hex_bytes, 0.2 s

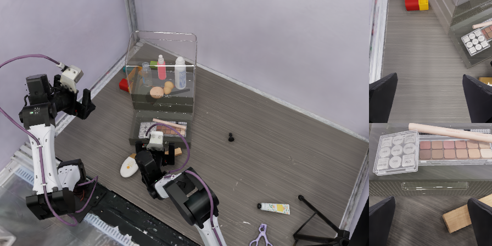R -102 1171 649, 7 28 96, 100 0 -8, 88. L -342 941 701, 44 50 74, 86 0 -51, 80. Camera 1215, 0 84 54, 100 0 0

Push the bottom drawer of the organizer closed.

80680A8918018017FF003800800800800800800195
